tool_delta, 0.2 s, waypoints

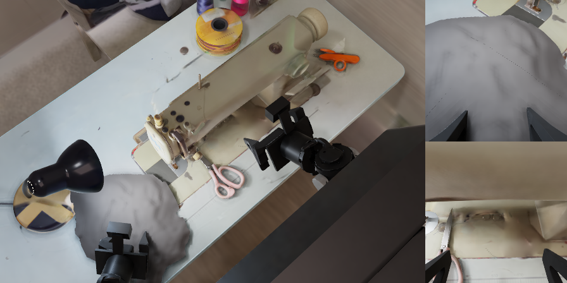R 109 832 355, -51 60 62, 77 1 63, 89. L -178 954 151, 9 64 76, 99 -1 -11, 55. Camera 982, 0 93 37, 100 0 0

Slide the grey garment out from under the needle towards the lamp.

R500500500500500500499 L474480481494497506501
